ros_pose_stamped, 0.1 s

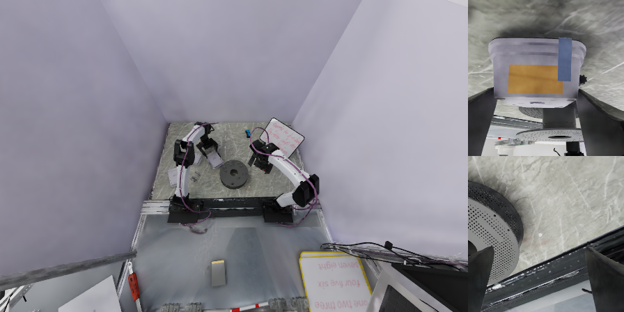R 218 -174 164, 25 -15 -96, -48 -88 1, 96. L 382 163 62, -14 -11 -98, 61 -79 1, 84. Camera -160 12 972, 50 -3 -87, 1 -100 3
right_pose: {position: {x: 0.2175, y: -0.1738, z: 0.1641}, orientation: {x: 0.959, y: -0.242, z: 0.139, w: 0.042}}
right_gripper: {position: 0.0958}
left_pose: {position: {x: 0.3822, y: 0.1629, z: 0.0622}, orientation: {x: 0.943, y: 0.320, z: -0.083, w: 0.032}}
left_gripper: {position: 0.0837}

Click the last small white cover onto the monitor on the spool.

right_pose: {position: {x: 0.2183, y: -0.1719, z: 0.1650}, orientation: {x: 0.960, y: -0.242, z: 0.138, w: 0.039}}
right_gripper: {position: 0.0964}
left_pose: {position: {x: 0.3776, y: 0.1608, z: 0.0514}, orientation: {x: 0.942, y: 0.316, z: -0.106, w: 0.029}}
left_gripper: {position: 0.0425}
